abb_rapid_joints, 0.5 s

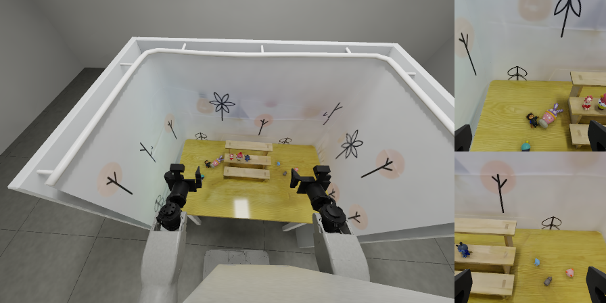R joints 30 -3 -3 126 -4 -27 1, 450 -244 388, 93 1 -36, 0 -100 -1, 89. L joints -30 4 2 -126 4 25 1, 452 235 391, 94 -3 -33, -3 -100 1, 89. Torso joints -53. Base. Head 0 58. Camera 161 62 988, 54 1 -84, 2 -100 -1
T_ROB_R: MoveAbsJ [30.1,-2.6,-3.1,125.9,-3.7,-27.0,1.2], vmax, fine, tool0;
T_ROB_R: g_MoveTo 89.4;
T_ROB_L: MoveAbsJ [-30.2,3.5,2.0,-125.8,4.3,25.1,1.2], vmax, fine, tool0;
T_ROB_L: g_MoveTo 89.1;
Set_torso [-52.5];
Set_base [0.0,0.0,0.0];
Set_head [0.0,58.1];

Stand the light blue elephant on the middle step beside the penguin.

T_ROB_R: g_MoveTo 89.2;
T_ROB_L: g_MoveTo 89.8;
Set_base [22.5,9.1,0.0];
Set_head [0.0,58.2];
